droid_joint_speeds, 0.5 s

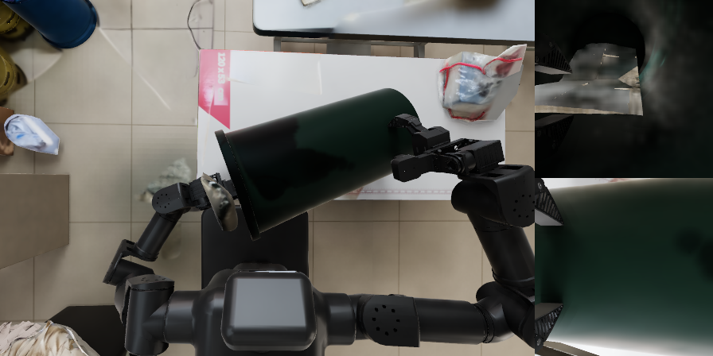R joints -72 -96 58 -124 -9 11 85, 403 -382 1011, 23 8 -97, 92 32 24, 89. L joints 7 33 -21 -114 -50 -39 -23, 299 -52 827, 30 -93 -21, -25 13 -96, 49. Camera 296 21 1754, 0 -6 -100, 1 -100 6

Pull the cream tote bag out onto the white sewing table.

[0.00, 0.00, 0.00, 0.00, 0.00, 0.00, 0.00, 0.20, -0.05, -0.03, -0.04, 0.02, -0.01, 0.01, -0.02, 0.93]
